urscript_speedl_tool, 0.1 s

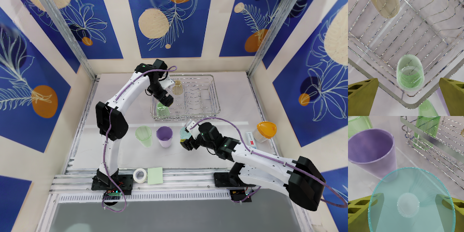R 60 741 325, -61 62 49, 63 0 78, 73. L -71 687 523, 20 96 18, 70 -1 -71, 93. Camera 854, -1 86 51, 100 1 0

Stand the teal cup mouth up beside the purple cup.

speedl(in_tool([0.003, -0.001, 0.005, 0.00, 0.00, 0.00]), a=5) # right
rq_move(167) # right
speedl(in_tool([0.000, 0.005, 0.001, -0.03, -0.01, 0.00]), a=5) # left
rq_move(0) # left
